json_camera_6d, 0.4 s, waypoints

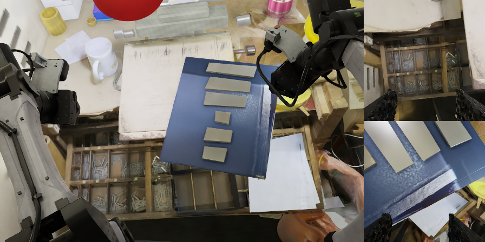R 216 -84 724, -27 23 94, 70 -62 35, 50. L -252 -24 721, 11 3 99, 99 1 -11, 50. Camera 816, -8 -51 -86
{"right": {"position": [0.216, -0.084, 0.724], "rotation": [-0.657, -0.754, -0.004, 0.704, -0.616, 0.353], "gripper": 0.050}, "left": {"position": [-0.252, -0.024, 0.721], "rotation": [0.015, -0.999, 0.032, 0.993, 0.011, -0.115], "gripper": 0.050}}

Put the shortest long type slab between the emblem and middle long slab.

{"right": {"position": [0.224, -0.091, 0.723], "rotation": [-0.642, -0.767, -0.015, 0.727, -0.615, 0.307], "gripper": 0.050}, "left": {"position": [-0.251, -0.024, 0.721], "rotation": [0.017, -0.999, 0.043, 0.994, 0.013, -0.111], "gripper": 0.050}}
